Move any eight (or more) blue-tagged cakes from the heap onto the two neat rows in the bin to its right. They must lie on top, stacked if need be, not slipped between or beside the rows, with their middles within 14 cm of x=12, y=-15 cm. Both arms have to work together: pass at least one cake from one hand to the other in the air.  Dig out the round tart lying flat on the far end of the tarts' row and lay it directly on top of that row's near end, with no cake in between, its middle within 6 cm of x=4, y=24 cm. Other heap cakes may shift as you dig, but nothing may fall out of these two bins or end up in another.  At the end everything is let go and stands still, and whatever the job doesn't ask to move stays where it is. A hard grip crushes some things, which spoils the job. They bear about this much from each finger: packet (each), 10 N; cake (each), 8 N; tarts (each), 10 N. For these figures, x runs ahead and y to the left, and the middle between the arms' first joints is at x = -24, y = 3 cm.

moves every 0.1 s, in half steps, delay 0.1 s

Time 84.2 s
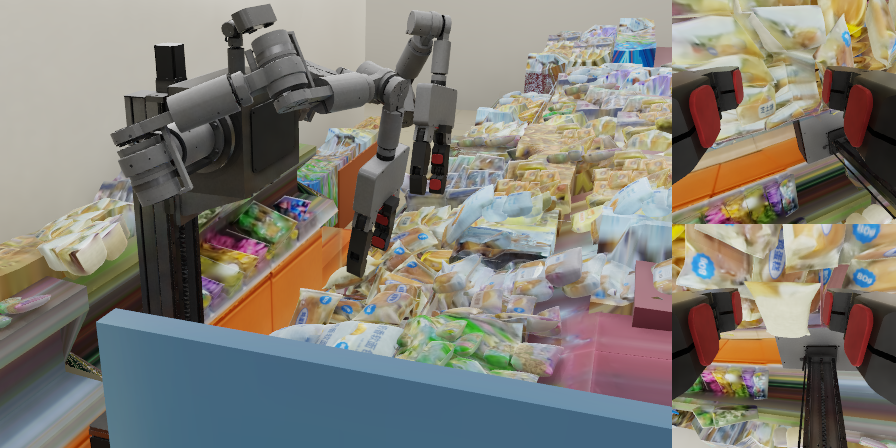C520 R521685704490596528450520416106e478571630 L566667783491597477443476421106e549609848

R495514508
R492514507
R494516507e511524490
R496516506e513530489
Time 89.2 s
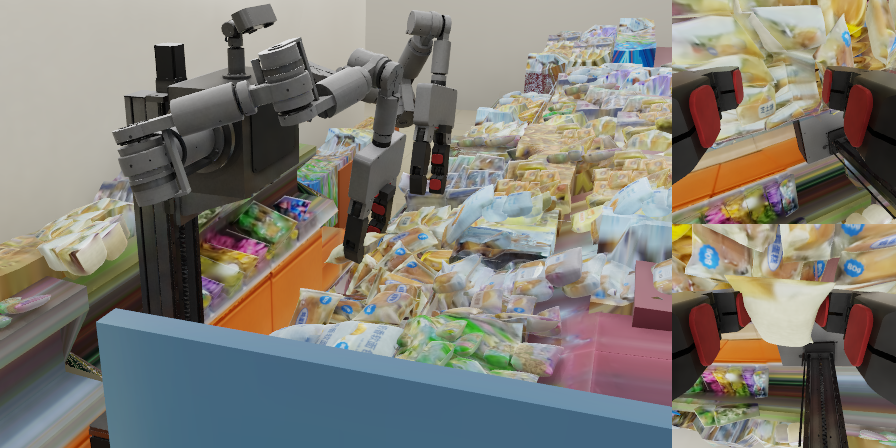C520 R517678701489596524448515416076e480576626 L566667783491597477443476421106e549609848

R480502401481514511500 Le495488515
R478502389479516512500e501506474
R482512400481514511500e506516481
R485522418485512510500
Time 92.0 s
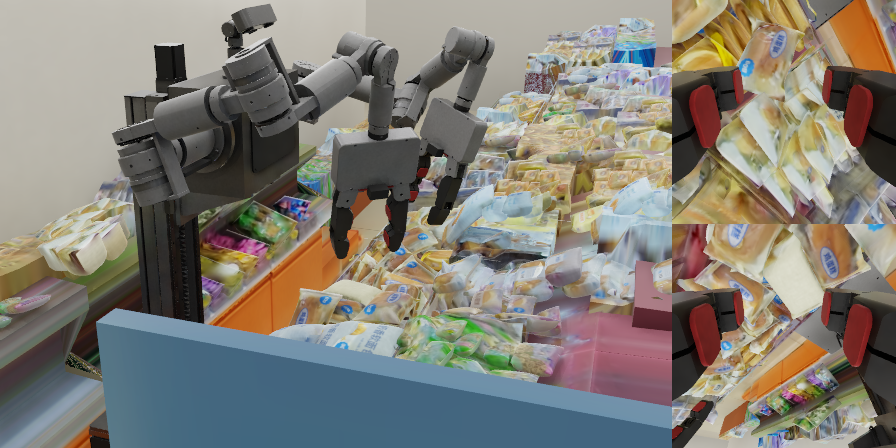C520 R518663668498595531402504483106e469572590 L558673755471596507460481590106e556601795

R513470495514550497500 L493518475491550493500
R511474496512546498500 L494522483493546492500
R511482496508532497500 L493534492495526493500
R506486500506522498500 L490542497498506494500
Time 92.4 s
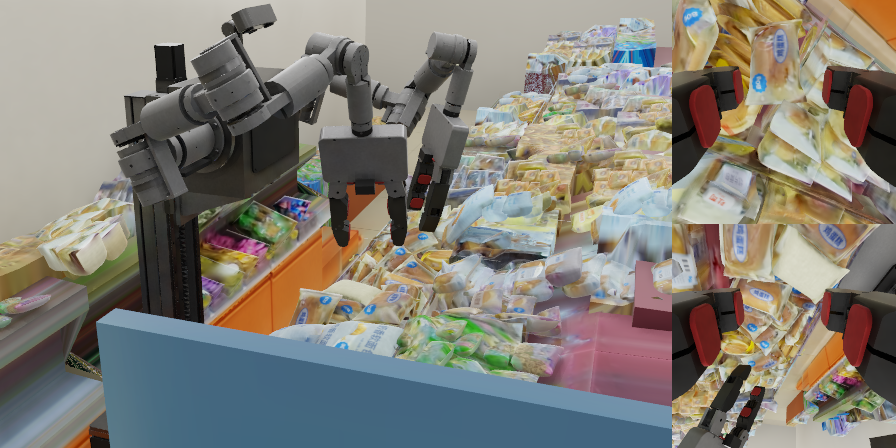C520 R521657668511592537401506515106e460569579 L556677750480598509490489599106e555605792

R503492501504510499500 L494526500
L498508501
hold
hold
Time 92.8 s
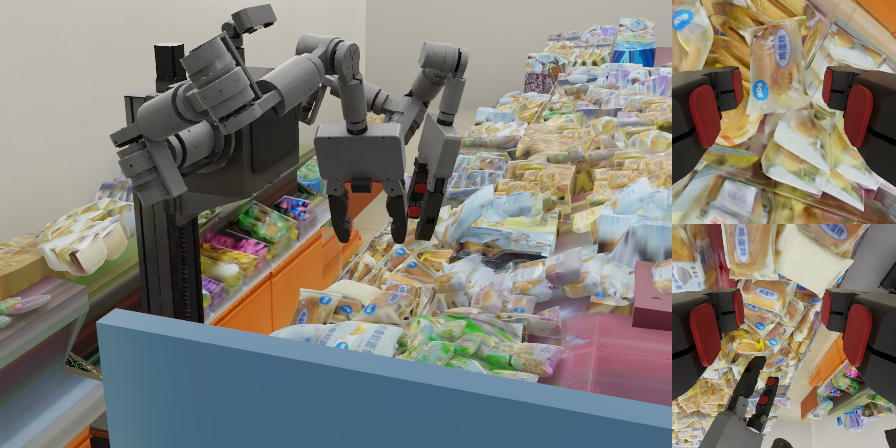C520 R521656668514592538402506521106e458568577 L555681750481598509489488599106e555609793

hold
L502508499
L502516499
L501510502
L501510502
L501516502
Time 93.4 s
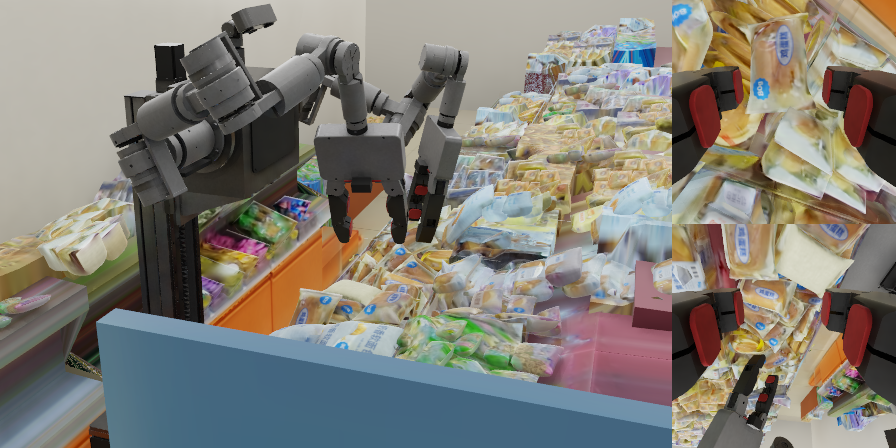C520 R521656668514592538402506521106e458568577 L556683750481598509489489599106e555610794

L500512500
L498512501
L499516503e503504514
L501510502e502500512
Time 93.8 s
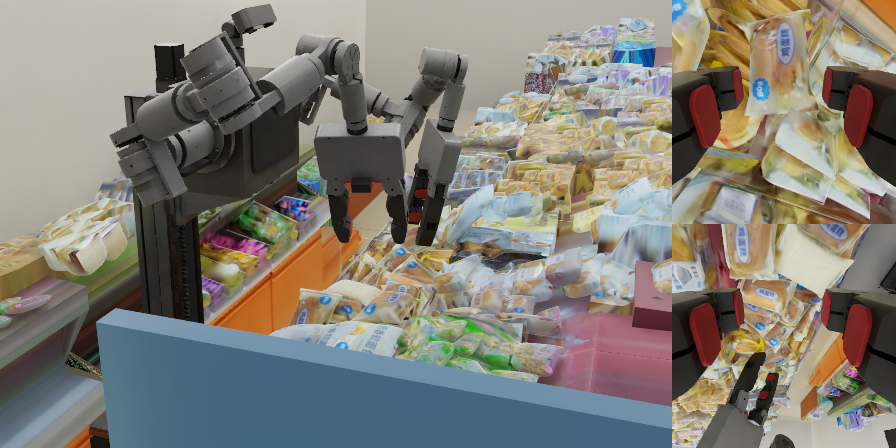C520 R521656668514592538402506521106e458568577 L556686750482598509489489599106e555612795

L498510501
L498514501
L498514501
L498512501
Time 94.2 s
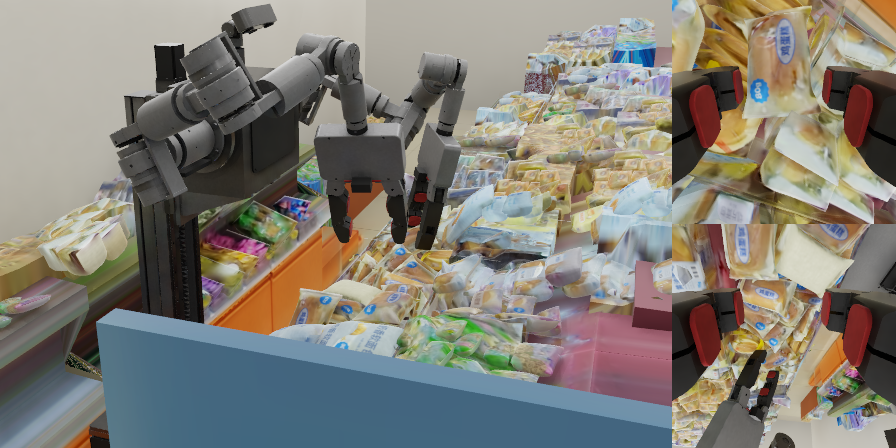C520 R521656668514592538402506521106e458568577 L555689750481598509489489599106e555613796

L498510501
L497510503
L496512501
L498512501
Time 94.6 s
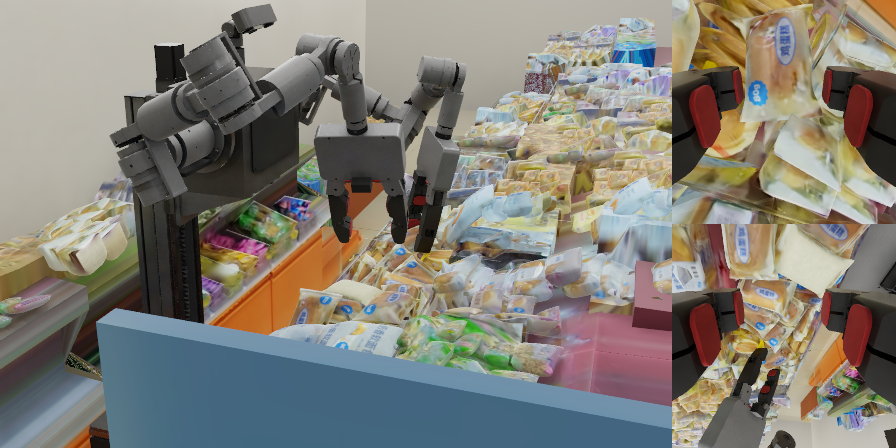C520 R521656668514592538402506521106e458568577 L555691750481598509489489599106e555615797

L498512501
L499512503
L499506503
L500502500
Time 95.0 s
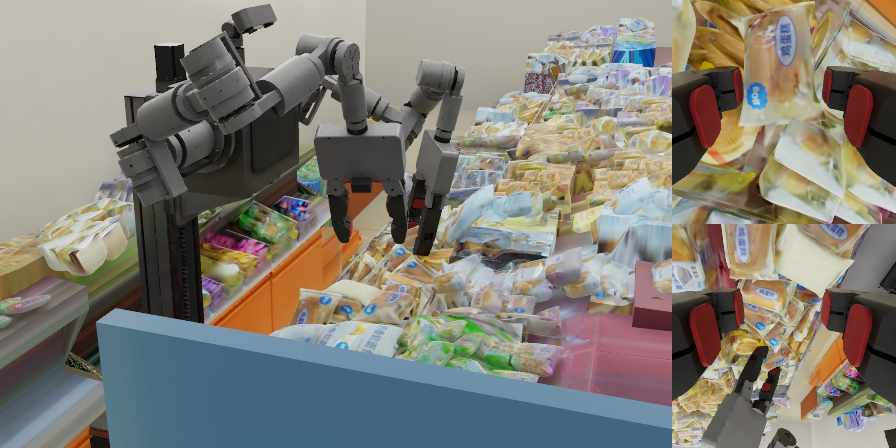C520 R521656668514592538402506521106e458568577 L555693751482598509490489599106e555616797

hold
hold
L500500500500498500469
L500500500500498500469
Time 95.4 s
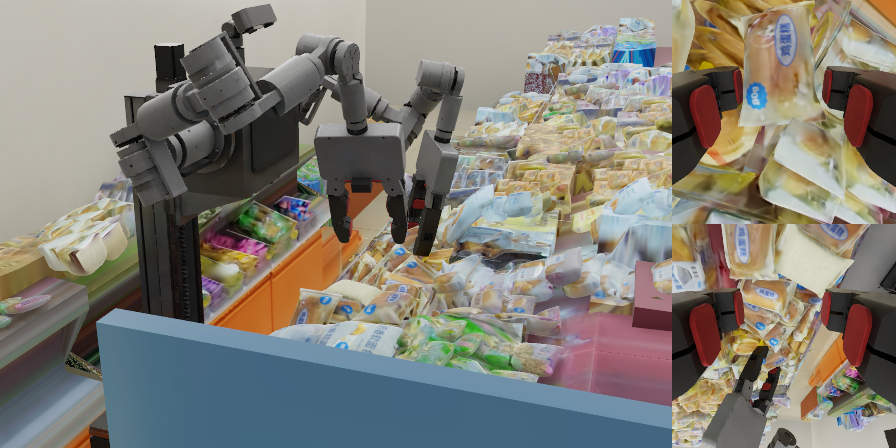C520 R521656668514592538402506521106e458568577 L555693750482598509489489599078e555617797

L500500500500500500508
hold
L500500500500500500509
L500500500500500500506
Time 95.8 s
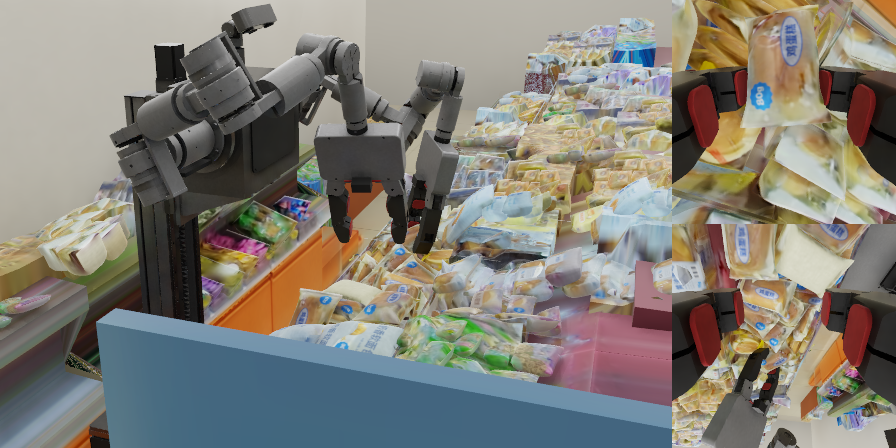C520 R521656668514592538402506521106e458568577 L555693750482598508489489599076e555616797

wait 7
L499488496
L497476491
L495466487
L494458485
L492444479
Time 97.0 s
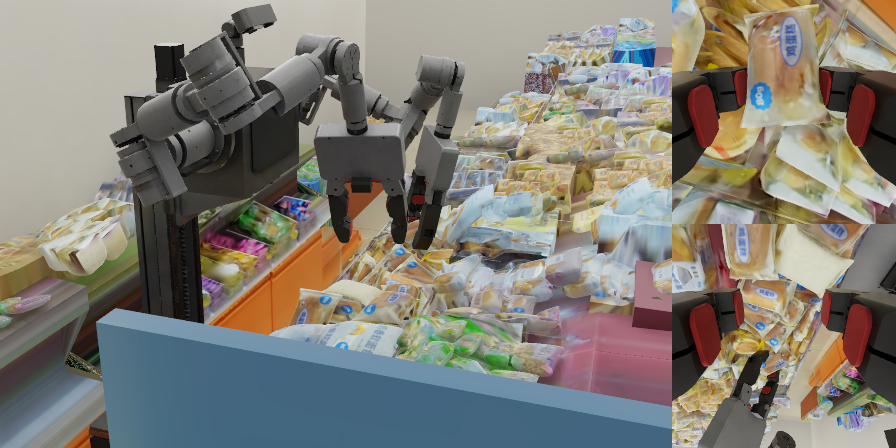C520 R521656668514592538402506521106e458568577 L554687749481598509489488599076e555612794

L490432474
L494444479
L495462487
L497480492
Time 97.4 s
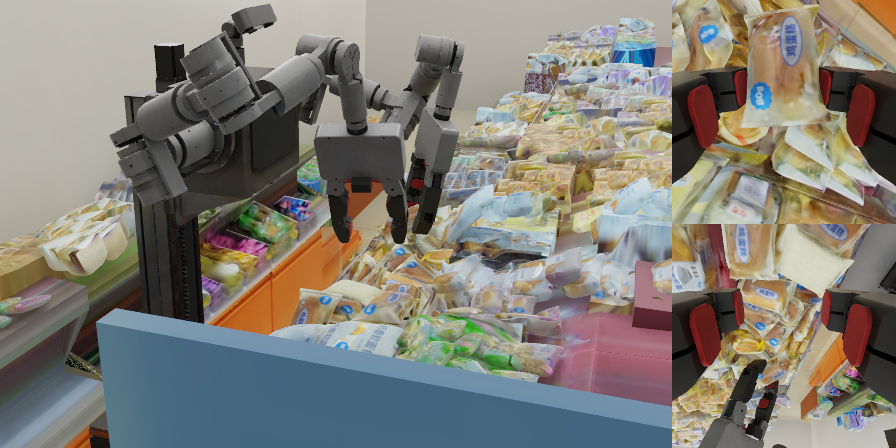C520 R521656668514592538402506521106e458568577 L553676745482598509489489599076e554604789

L499494498
hold
hold
L494486489497496499500
L489474481496492500500
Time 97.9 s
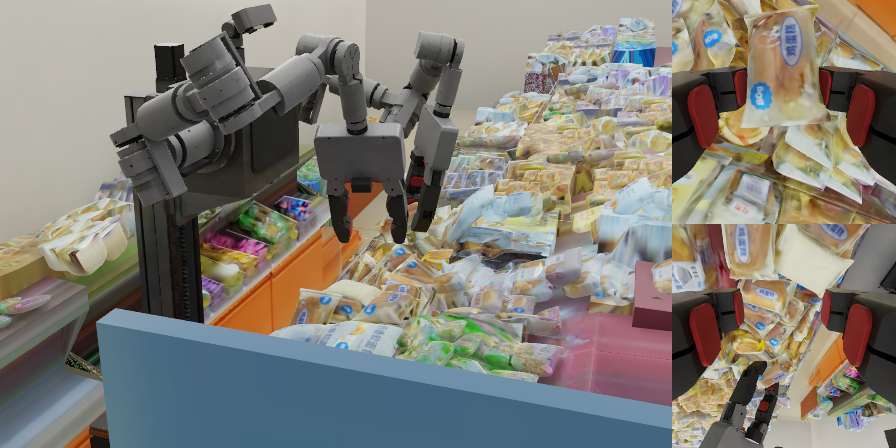C520 R521656668514592538402506521106e458568577 L552674744481598509487489599076e554603788

R497502514500508500500 L471482455494480502500
R493502528501518502500 L457494435490470502500
R486502550500532506500 L443504415486462503500
R481502571501542508500 L432510402484456504500
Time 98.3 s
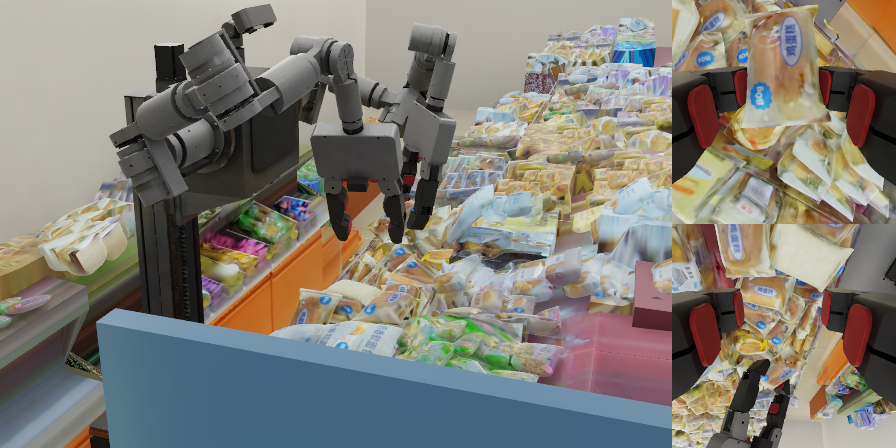C520 R520657673517592536406503535106e458564581 L544671731480598498466495594076e553604786

R477502583503550509500 L435510407484458504500
R478502589503554509500 L441510415486462503500
R485512580501548508500 L458508439490474502500
R491524567501540508500 L472504459492484501500
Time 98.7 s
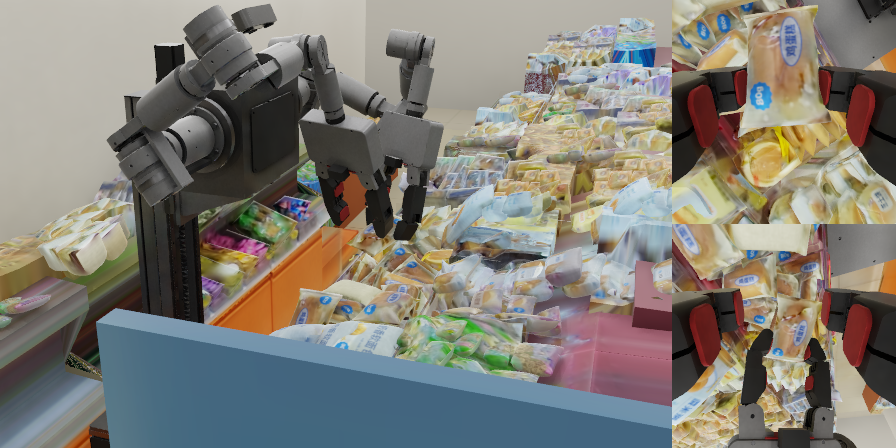C520 R516658691523592531426496567106e460555594 L531673713481596482443504582076e552611784

R498532546501522504500 L489502481496492501500
R506538528 L498500494
R505522513 L500500500
R501506502
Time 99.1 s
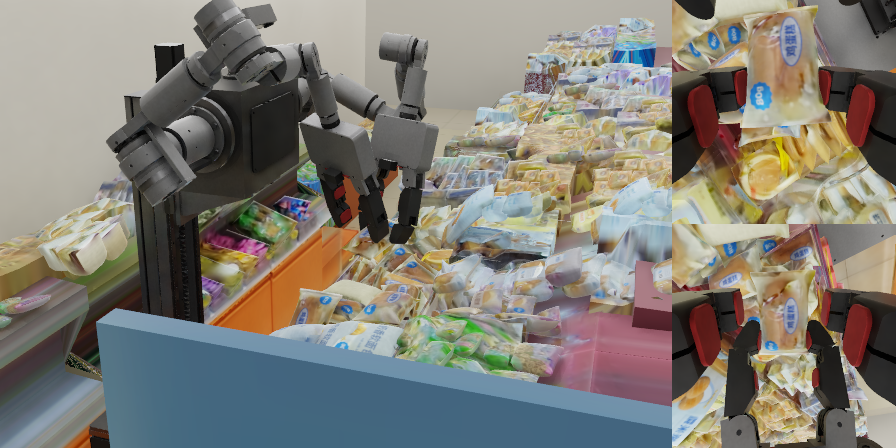C520 R516664697524593528432495574106e462552603 L530673711481596480439505579076e551613783

hold
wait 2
R502520506500500496500
R506540511502500493500
R509544514
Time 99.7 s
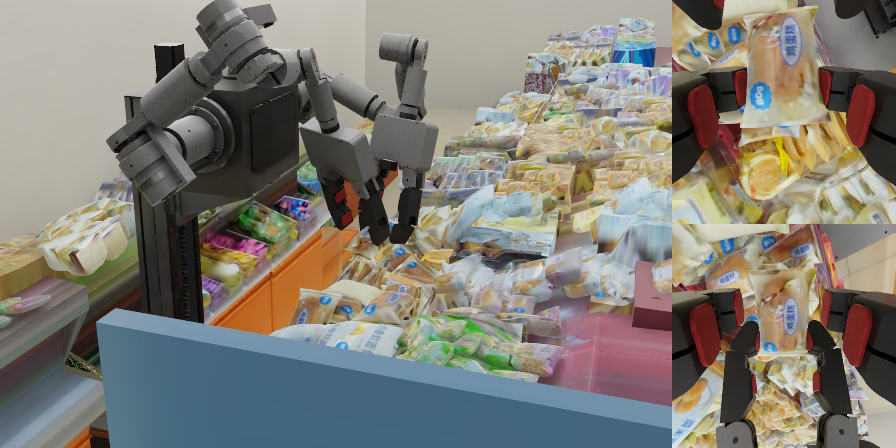C520 R517668699527592529433497574106e463553604 L530673711481596480439505579076e551613783

R511544513500500496500
R510538511
R510534509
R507518506500500500471
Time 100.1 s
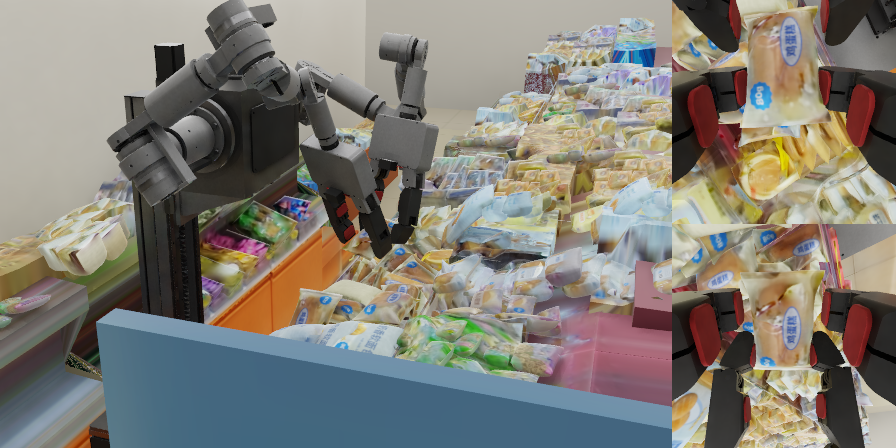C520 R519677701528591529432498574106e465554606 L530673711481596480439505579076e551613783

R501504502500500500471
R500500500500498500505 L500500500500500500505
L500500500500500500505
R500500500500500500507 L500500500500500500507
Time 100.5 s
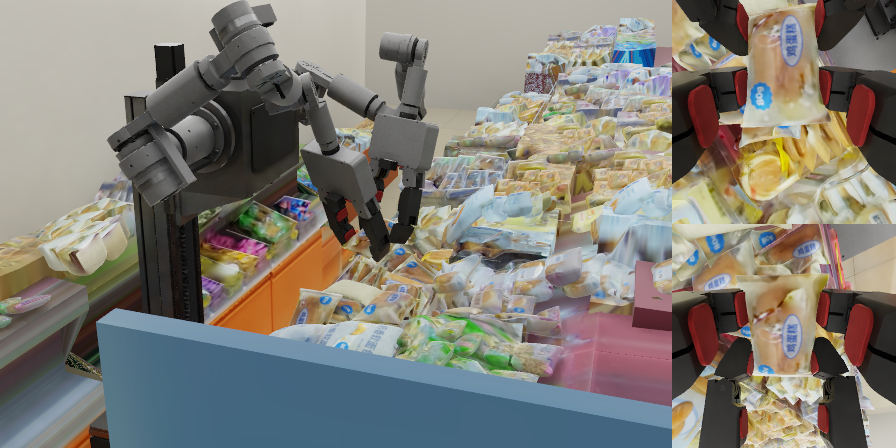C520 R519678701528592529432498574076e466555607 L530673710481596479439505579076e551613783

L500500500500500500506
R500500500500500500507
L500500500500500500506
L500500500500500500507
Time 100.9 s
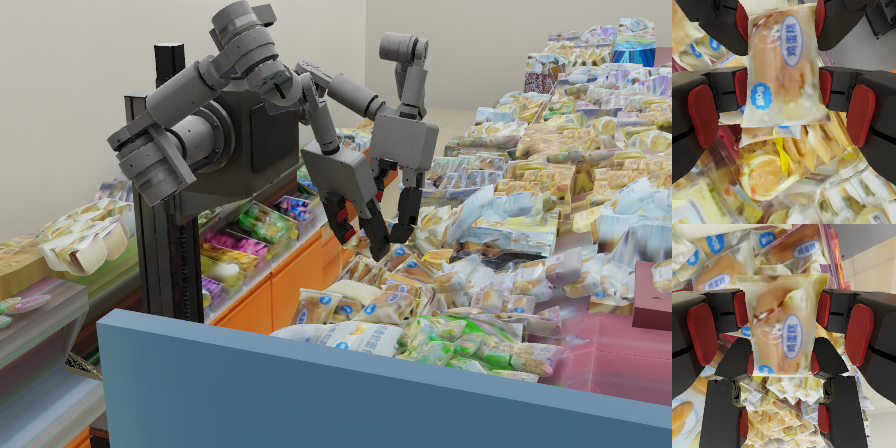C520 R519678701528592529433497574077e466555607 L530673710481596479439505579076e551613783

R500500500500500500506 L500500500500500500505
R500500500500500500505
R500500500500500500505
R500500500500500500505
R500500500500500500505
R500500500500500500506
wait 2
L500500500500500500535
L500500500500500500535
L500500500500500500508
hold
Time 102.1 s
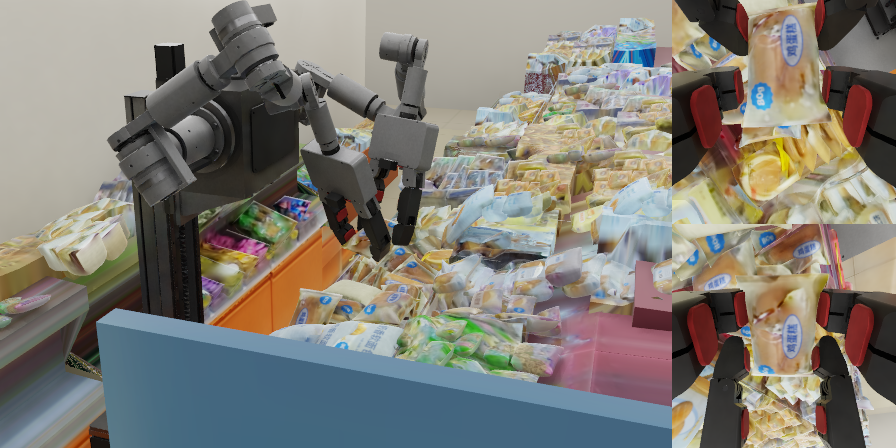C520 R519678701528592529432498574076e466555607 L530673710481596479439505579106e551613783

L503480503
R500498500 L507462508
R494498485496500501500 L516446515500496500500
R492500467494500502500 L522436524501492502500
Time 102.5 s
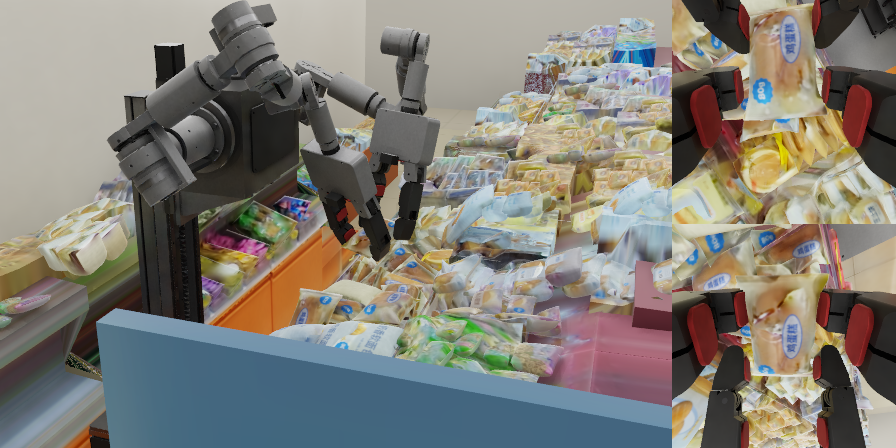C520 R518678700527592529432497573076e466555606 L532667712481596480439505579106e552609783

R486500439491502505500 L518462519503472509500
R480498418488504507500 L511492513506454517500
R473496399483506506500 L509506514507448519500
R470496385479506508500 L509508512505448519500
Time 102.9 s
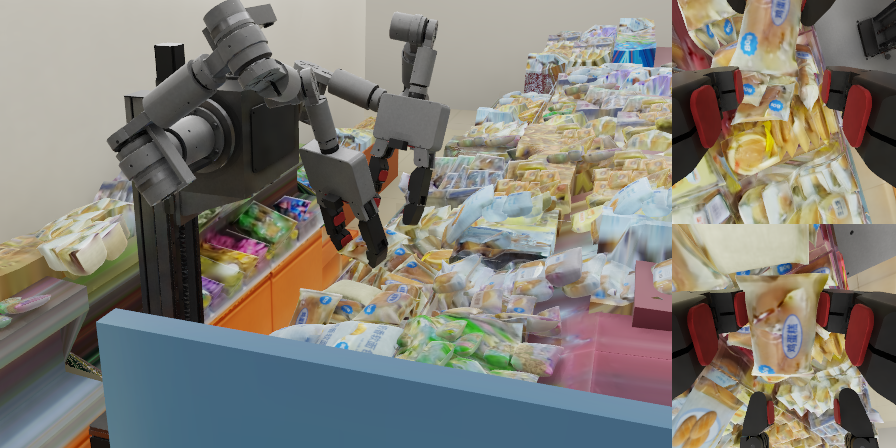C520 R515677684524595519434501576076e462553601 L535662716478595477419495558106e553607787

R471496381480506510500 L511512513505448519500e504534522
R471496383482504509500 L511514513508448521500e502536523
R476504400483504506500 L512516515508448521500
R479514416485504506500 L512516515507448519500
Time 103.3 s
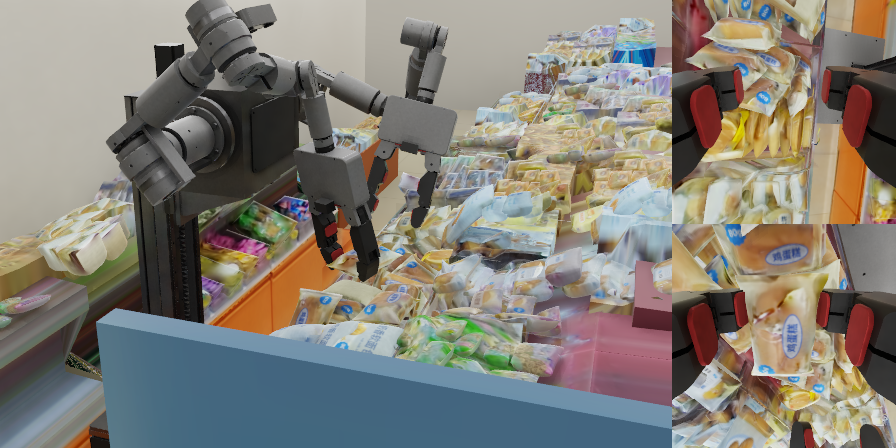C520 R509677659519598505437509577076e457551595 L538665719474592472405479522106e554613793

R488528449492502503500 L512516515507446519500
R495538481 L511516513505446519500
R500532496e505500507 L512516515505448519500
R500526500e502496512 L512516515507448519500
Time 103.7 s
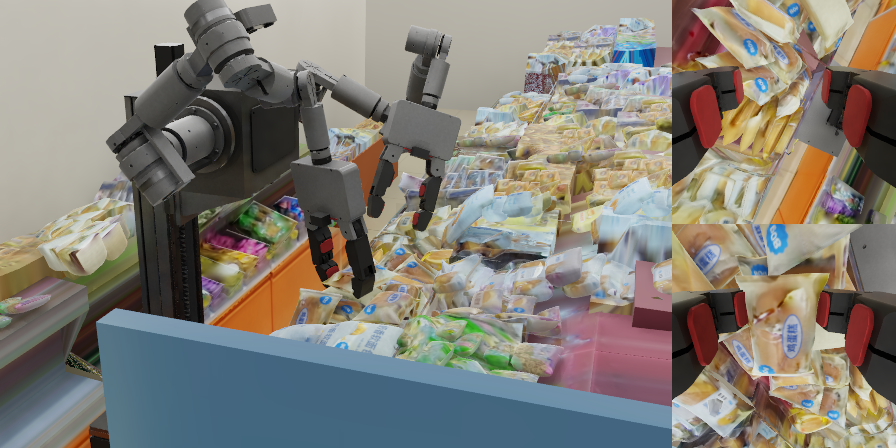C520 R507684653518598501437510577076e457551593 L541668722473590465408466482106e554620801

R499514498 L511516513507448519500
L512516515505448519500
R500500500500500500525 L510516515505448519500
R500498500500500500525 L510516515507448519500
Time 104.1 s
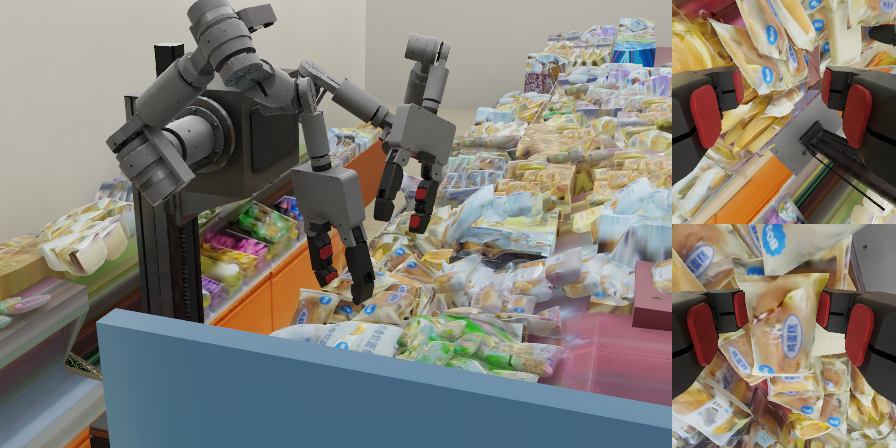C520 R507685653518598501437510577093e457551594 L543671725475588459428455447106e553627809

L511516513507448519500
L510516511505448519500
Re495490510 L509516507505448519500
Re493488511 L507516508507448519500
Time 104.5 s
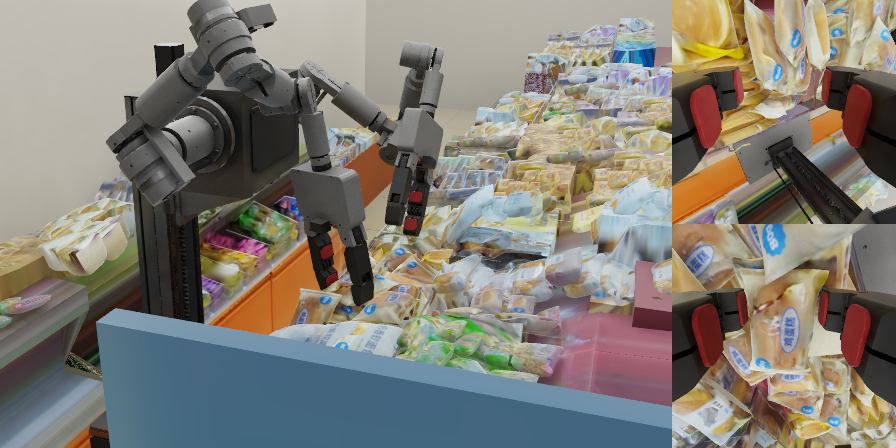C520 R507685653518598501437510577095e456550594 L545675728480586454461450423106e551633815

R498482501 L507518506507452519500
R497464499 L506520504504458516500
R499440503500500500510 L504530499503478508500
R501422508500500500507 L501540491e487522511
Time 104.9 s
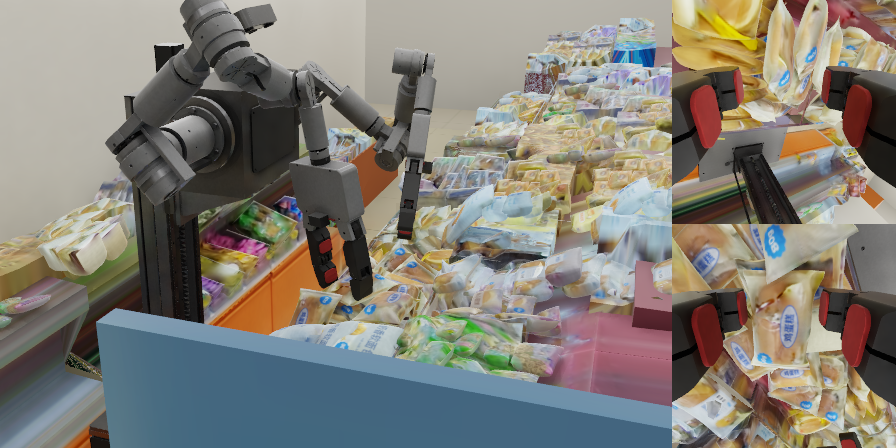C520 R506678653517598501437510577104e453548594 L546679728485586451490450414106e549638819

R504442511502480493500 L502524493e493512511
R507466514503458486500 L499506498
R515474518505450483500
R517478522505450483500
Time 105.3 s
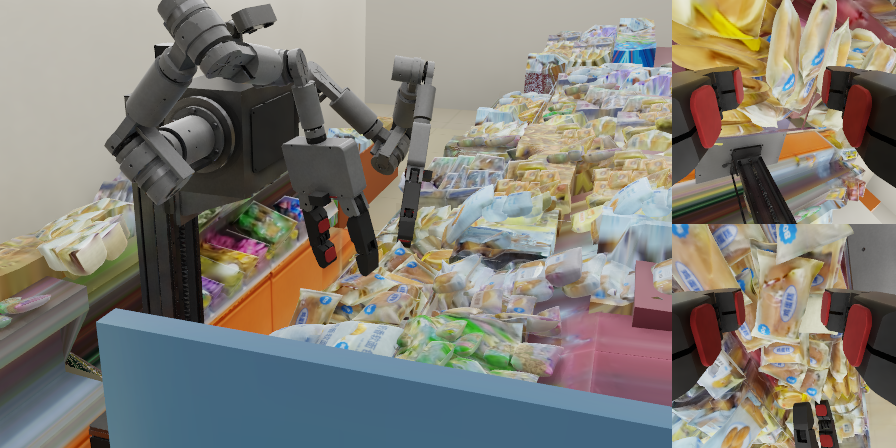C520 R508669655523597507424514563104e448547589 L545683728484586452490450414106e548640820

R520482525505450483500e472510459
R520482525505450483500e475514460
R521480527505450483500
R520482525505450483500
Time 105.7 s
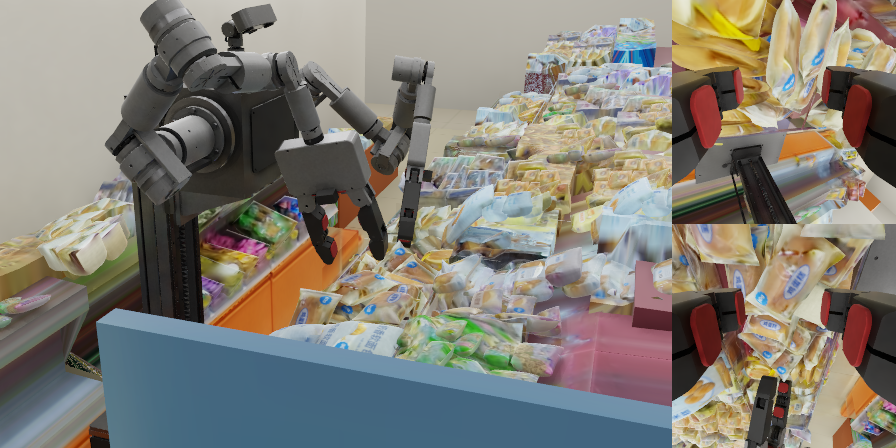C520 R512664661530593520408523530105e443551579 L545683728484586452490450414106e548640820

R518482525505448483500
R518482525505448483500
R518484525505450483500e495532470
R520482525505450483500e500530477
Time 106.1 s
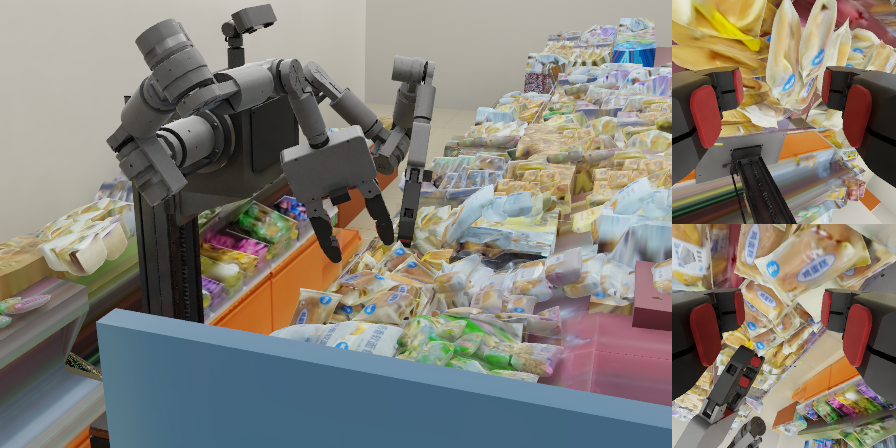C520 R515661666531589535407535493105e442561569 L545683728484586452490450414106e548640820

R519482527505450483500
R518484525505450483500 Le502496512
R516484526505454485500 Le502494512
R513486523504458488500
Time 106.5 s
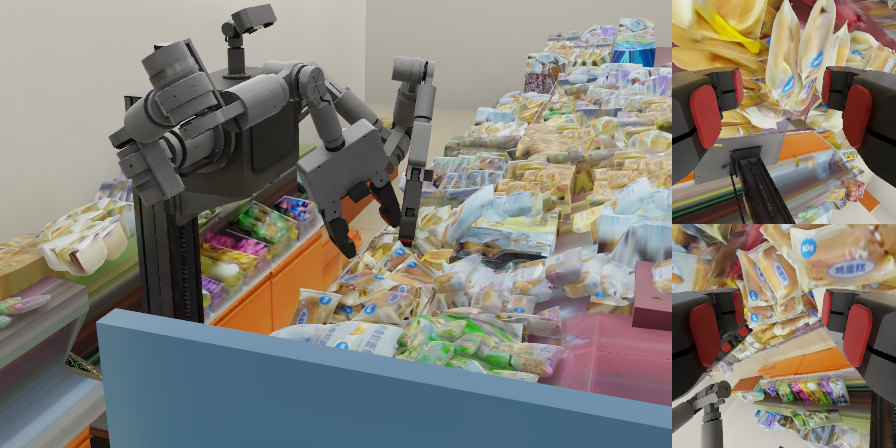C520 R520657672525583550423548459106e445570565 L546682727485586452490450414106e548640821

R509490518503470490500
R505494513502480495500
R503494509501490497500
R498498507
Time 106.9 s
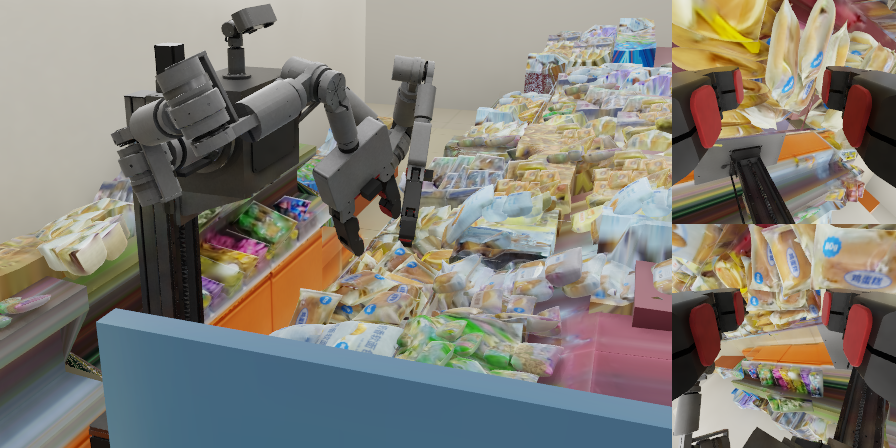C520 R521655674520581555433552448105e448574565 L546682727485586452490450414106e548639821

R500498504
R501498504
R500498504
R500498504
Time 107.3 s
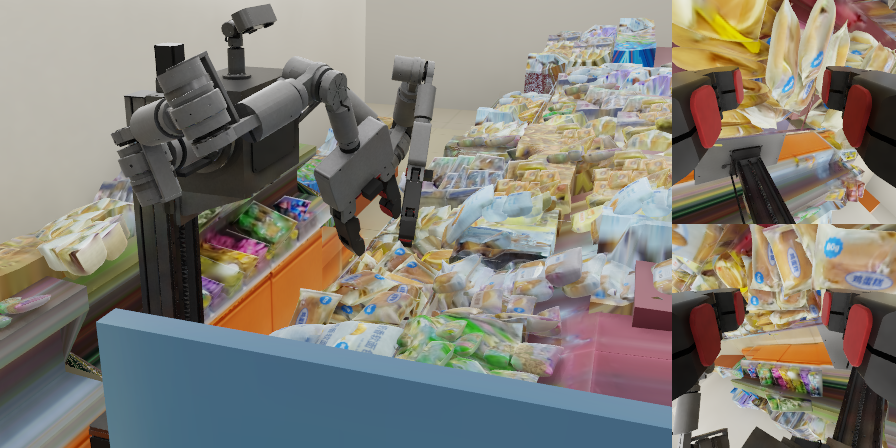C520 R521655674521581555433552448105e449575565 L546682727485586452490450414106e548639821

hold
hold
hold
hold
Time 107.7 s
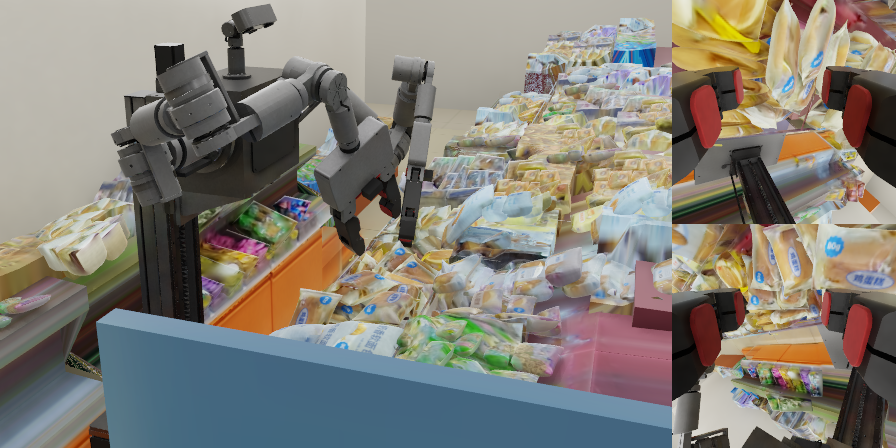C520 R521655674521581555433553448103e449574565 L546682727485586452490450414106e548639821

hold
hold
hold
hold
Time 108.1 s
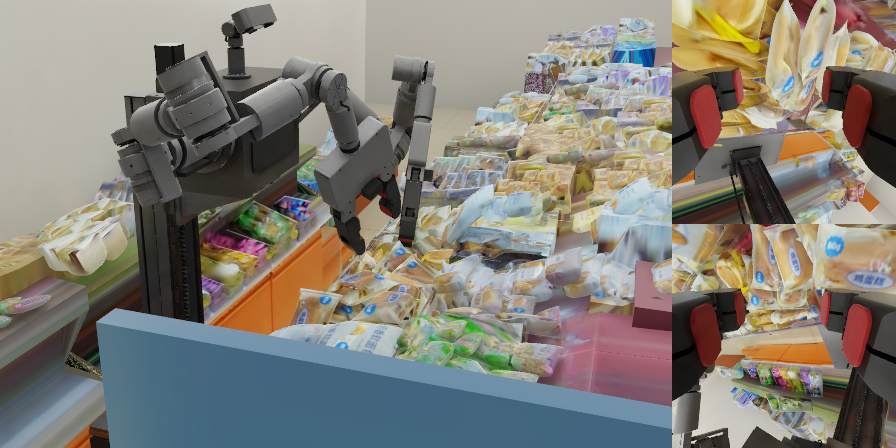C520 R521655674521581555433553448105e449574565 L546682727485586452490450414106e548639821

hold
hold
hold
hold
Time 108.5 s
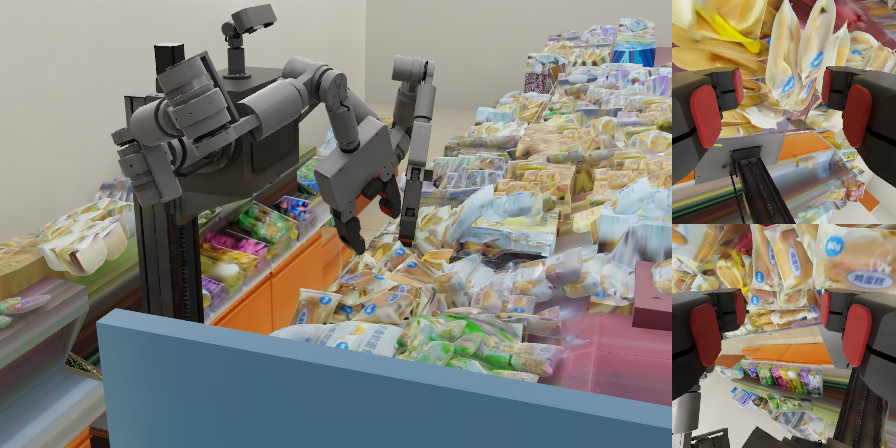C520 R521655674521581555433553448105e449574565 L546682727485586452490450414106e548639821

hold
hold
hold
hold
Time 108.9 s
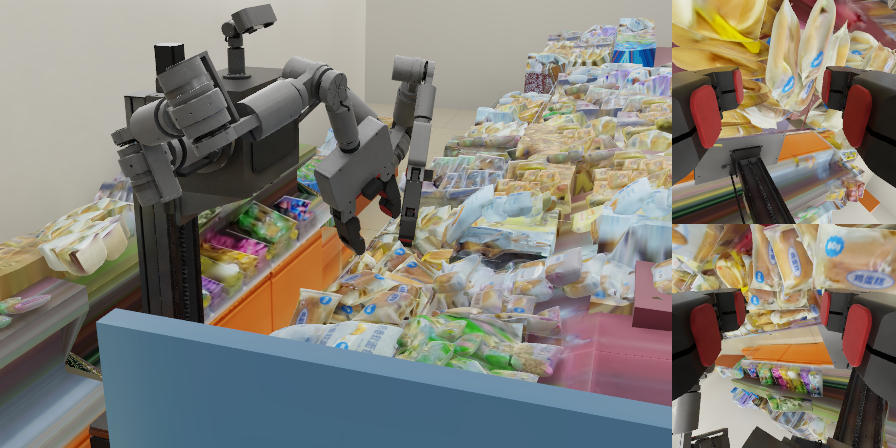C520 R521655674521581555433553448106e449574565 L546682727485586452490450414106e548639821

hold
hold
hold
hold
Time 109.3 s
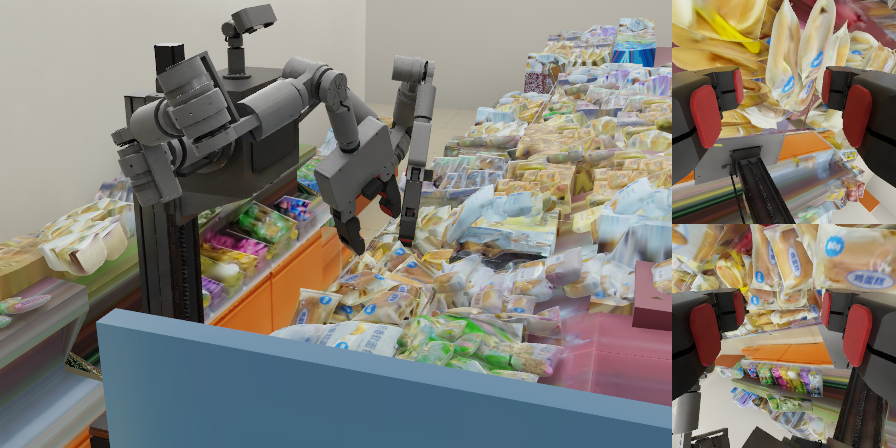C520 R521655674521581555433553448106e449574565 L546682727485586452490450414106e548639821

hold
hold
hold
hold
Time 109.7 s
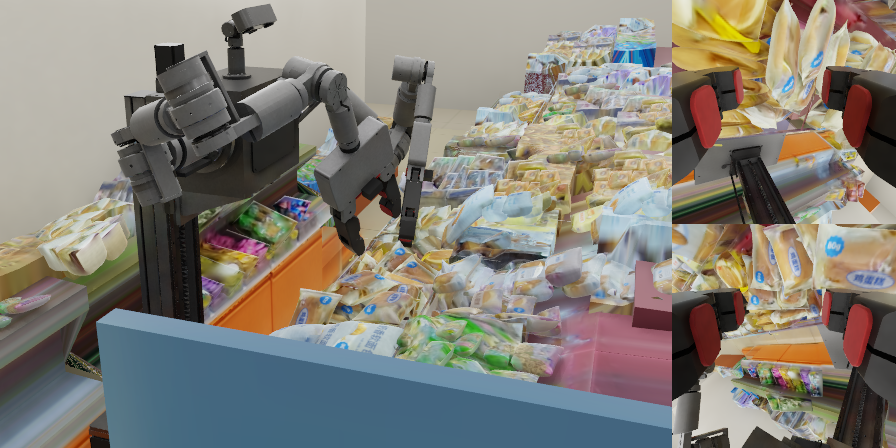C520 R521655674521581555433553448106e449574565 L546682727485586452490450414106e548639821

hold
hold
hold
hold
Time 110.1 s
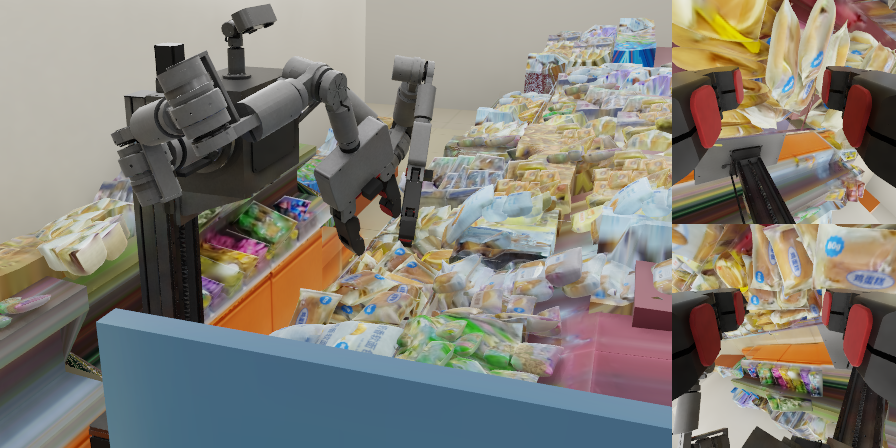C520 R521655674521581555433553448105e449574565 L546682727485586452490450414106e548639821

hold
hold
hold
hold
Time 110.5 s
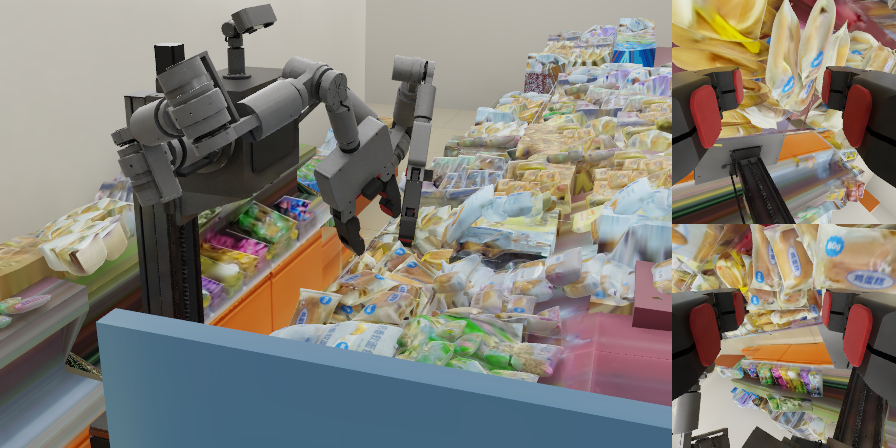C520 R521655674521581555433553448104e449574565 L546682727485586452490450414106e548639821

hold
hold
hold
hold
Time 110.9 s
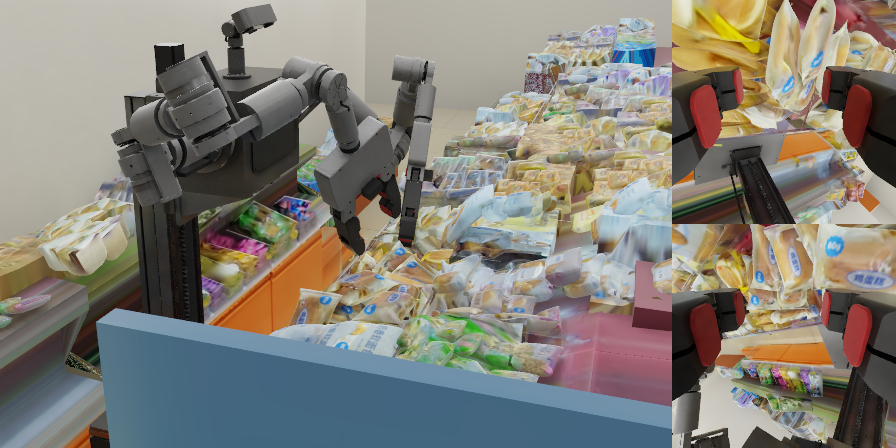C520 R521655674521581555433553448103e449574565 L546682727485586452490450414106e548639821

hold
hold
hold
hold
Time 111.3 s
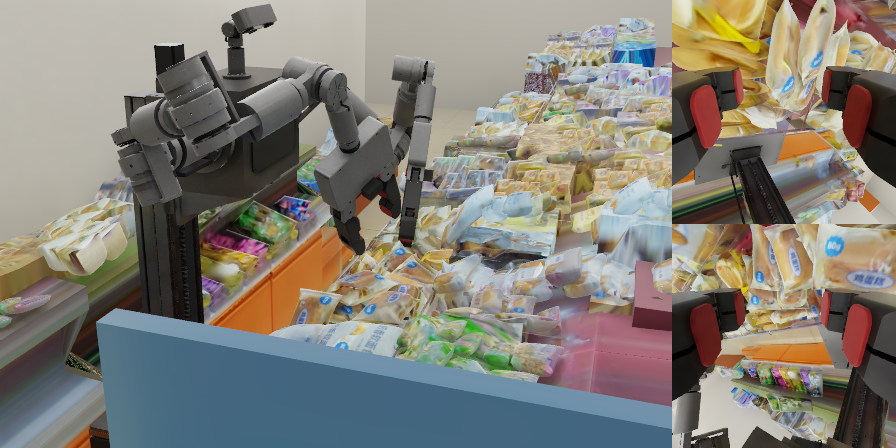C520 R521655674521581555433553448104e449574565 L546682727485586452490450414106e548639821

hold
hold
hold
hold
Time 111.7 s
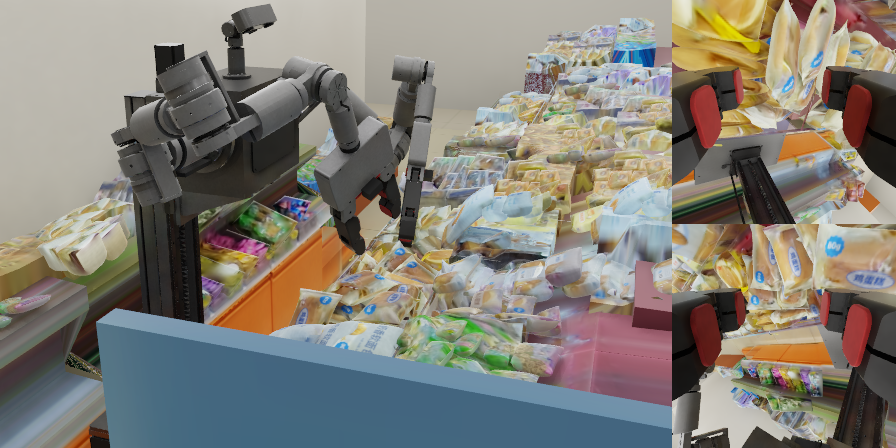C520 R521655674521581555433553448106e449574565 L546682727485586452490450414106e548639821

hold
hold
hold
hold
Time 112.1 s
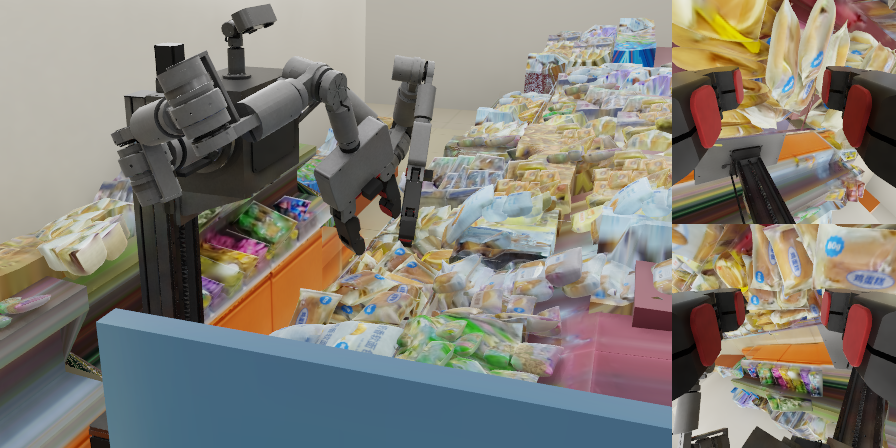C520 R521655674521581555433553448106e449574565 L546682727485586452490450414106e548639821

hold
hold
hold
hold
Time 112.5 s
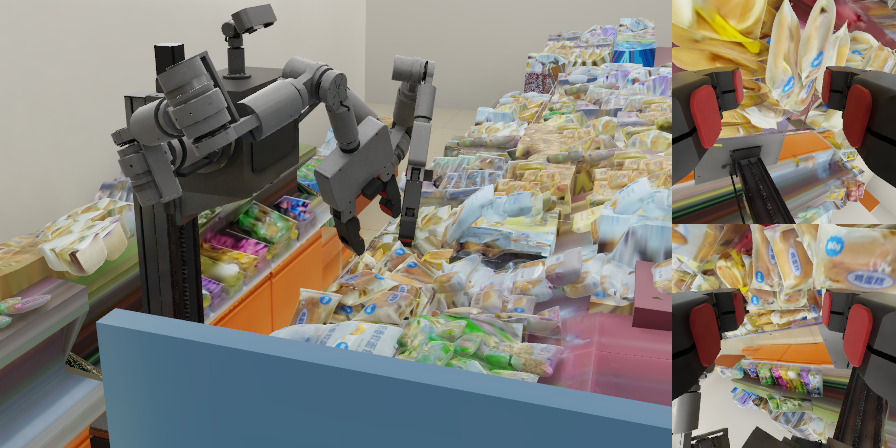C520 R521655674521581555433553448106e449574565 L546682727485586452490450414106e548639821

hold
hold
hold
hold
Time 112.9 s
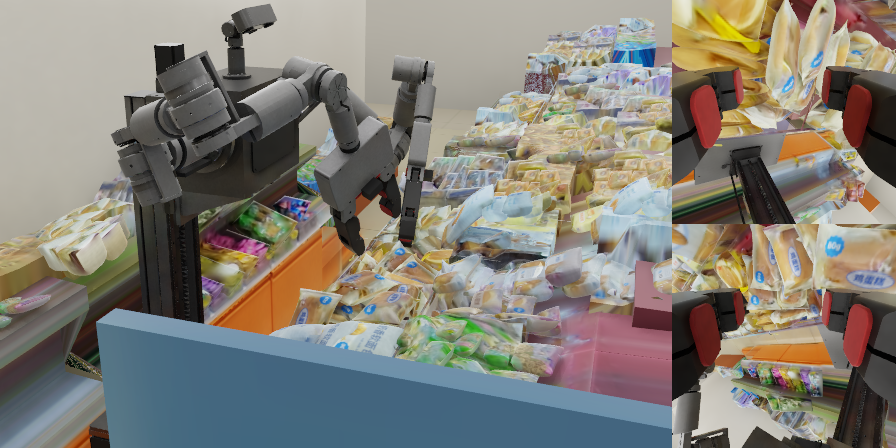C520 R521655674521581555433553448106e449574565 L546682727485586452490450414106e548639821

hold
hold
hold
hold
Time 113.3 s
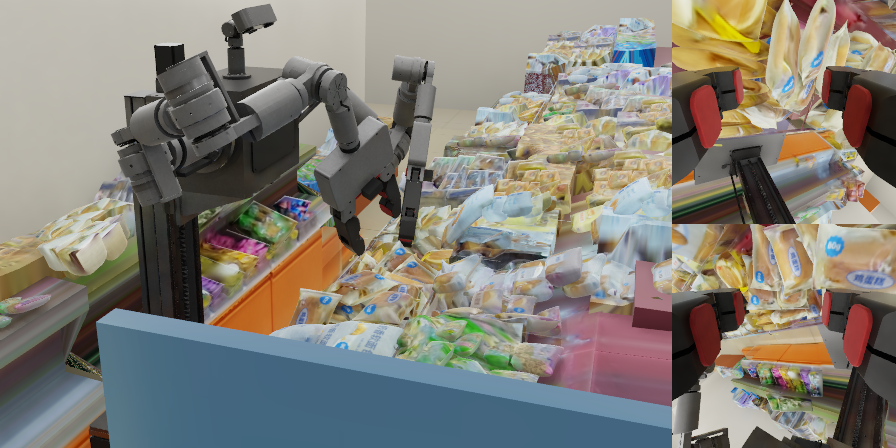C520 R521655674521581555433553448105e449574565 L546682727485586452490450414106e548639821

hold
hold
hold
hold
